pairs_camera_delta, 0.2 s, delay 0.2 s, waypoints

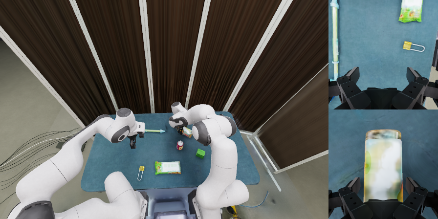R 186 199 1260, 29 74 61, -54 65 -53, 82. L -203 220 925, 0 63 78, 7 78 -63, 85. Camera 1128, 0 -63 -77

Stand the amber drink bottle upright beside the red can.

R: position x=+0 y=+0 z=+0 rotation rx=+0.2 ry=+0.0 rz=+0.1 grip=-58 | L: position x=+1 y=+0 z=+0 rotation rx=+0.0 ry=+0.0 rz=-0.1 grip=+1
